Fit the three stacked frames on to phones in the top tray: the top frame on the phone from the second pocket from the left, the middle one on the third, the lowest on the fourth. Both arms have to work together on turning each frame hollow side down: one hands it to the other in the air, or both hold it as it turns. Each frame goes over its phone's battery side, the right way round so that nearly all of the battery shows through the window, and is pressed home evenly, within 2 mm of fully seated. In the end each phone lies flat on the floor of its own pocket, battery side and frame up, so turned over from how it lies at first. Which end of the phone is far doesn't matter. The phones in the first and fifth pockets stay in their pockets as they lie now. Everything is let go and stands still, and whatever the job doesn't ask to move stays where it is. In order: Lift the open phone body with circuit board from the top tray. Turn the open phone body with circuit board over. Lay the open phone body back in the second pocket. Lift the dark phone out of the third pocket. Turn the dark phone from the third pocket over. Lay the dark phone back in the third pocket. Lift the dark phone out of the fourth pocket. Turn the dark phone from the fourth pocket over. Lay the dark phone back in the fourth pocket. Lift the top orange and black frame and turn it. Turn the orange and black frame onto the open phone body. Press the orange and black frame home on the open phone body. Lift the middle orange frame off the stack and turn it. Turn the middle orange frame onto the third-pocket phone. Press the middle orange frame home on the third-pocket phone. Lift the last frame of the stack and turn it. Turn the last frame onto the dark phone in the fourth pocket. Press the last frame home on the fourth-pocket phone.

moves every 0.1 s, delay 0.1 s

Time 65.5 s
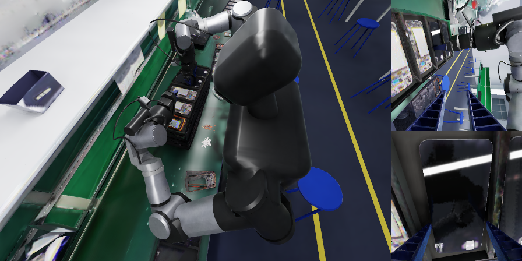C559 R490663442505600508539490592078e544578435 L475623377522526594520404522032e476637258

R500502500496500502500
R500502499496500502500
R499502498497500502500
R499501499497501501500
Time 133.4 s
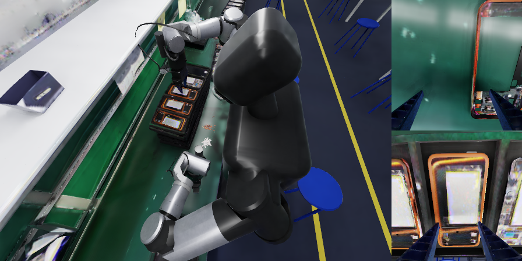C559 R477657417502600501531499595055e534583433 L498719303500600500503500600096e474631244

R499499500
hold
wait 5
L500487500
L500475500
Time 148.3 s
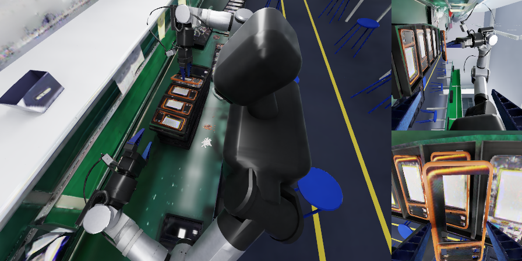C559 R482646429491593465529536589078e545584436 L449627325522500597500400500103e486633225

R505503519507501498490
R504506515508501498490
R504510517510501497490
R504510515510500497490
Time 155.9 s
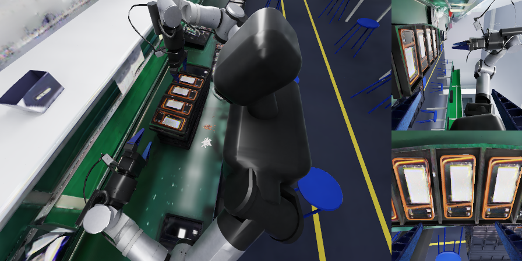C559 R477634417501600500530499595102e531578432 L449627325522500597500400500103e486633225

hold
hold
hold
hold
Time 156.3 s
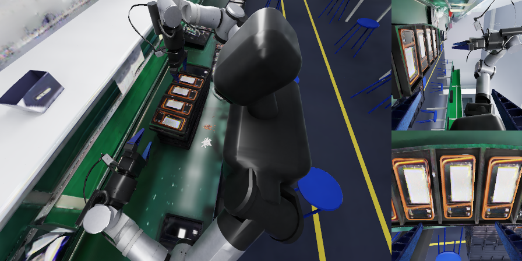C559 R477634417501600500531499595102e531578432 L449627325522500597500400500103e486633225

hold
hold
hold
hold
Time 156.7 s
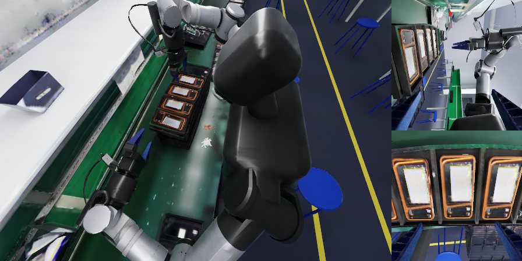C559 R477634417501600500531499595102e531578432 L449627325522500597500400500103e486633225

hold
hold
hold
hold
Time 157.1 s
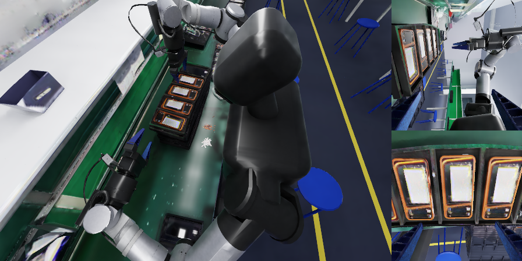C559 R477634417501600500531499595102e531578432 L449627325522500597500400500103e486633225

done
